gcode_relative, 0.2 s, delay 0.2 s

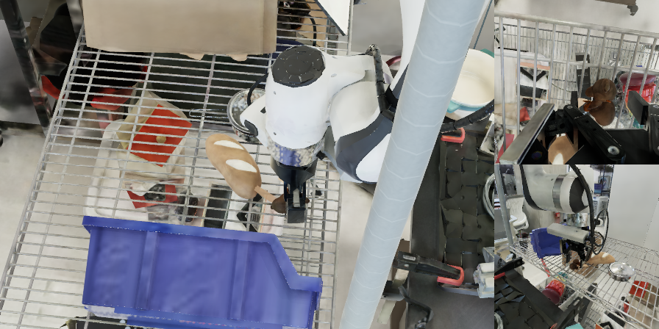R 530 46 23, -3 0 -100, -21 98 1, 63. Camera 478 701 1130, 11 -54 -84, -98 -20 0

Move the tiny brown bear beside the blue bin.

G91 G1 X-0.3 Y0.4 Z-0.4 A-0.2 B0.0 C0.0 S22.2
